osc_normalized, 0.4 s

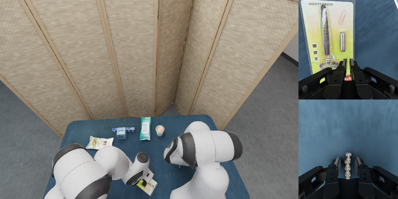R 294 -280 21, -4 1 -100, -12 -99 0, 30. L 164 49 36, -14 16 -98, -76 61 21, 7. Camera -69 -28 1145, 67 -4 -74, -8 -100 -1

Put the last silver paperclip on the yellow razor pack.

[0.000, 0.000, 0.000, 0.000, 0.000, 0.000, 0.29, -0.003, -0.002, -0.005, 0.000, 0.000, 0.000, 1.00]
